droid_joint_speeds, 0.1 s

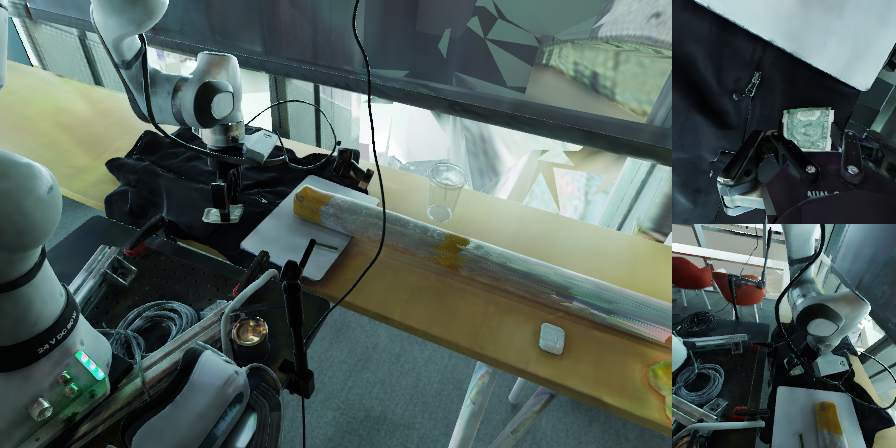R joints 15 34 -6 -127 2 146 -105, 466 52 33, -23 -9 -97, -89 -38 25, 66. Camera -152 -544 745, 66 34 -67, 47 -89 0

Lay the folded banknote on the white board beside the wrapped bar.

[-0.15, -0.22, -0.12, -0.30, 0.15, 0.27, 0.04, 0.68]
